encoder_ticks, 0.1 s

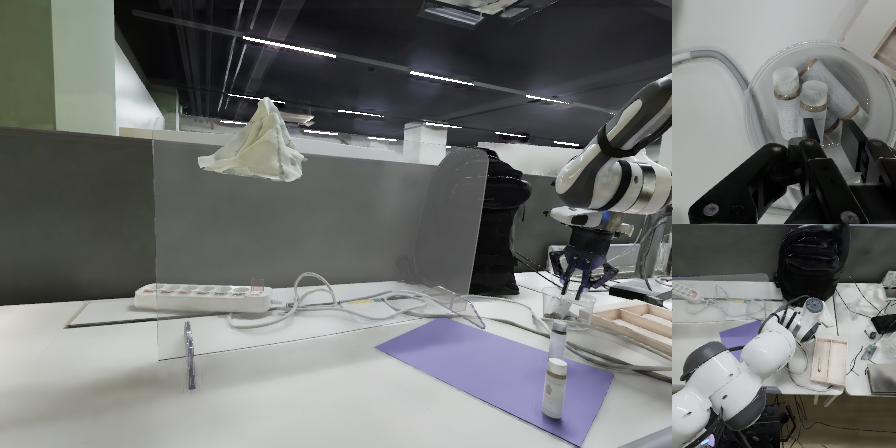R joints -66 52 26 -87 -20 144 -145, 544 -517 82, 20 -4 -98, -93 -33 -18, 25. Camera 47 317 297, 92 -39 -10, -38 -92 5
1295,2642,2341,1059,1817,3683,396,25

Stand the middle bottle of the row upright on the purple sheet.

1291,2686,2361,1119,1835,3629,371,25
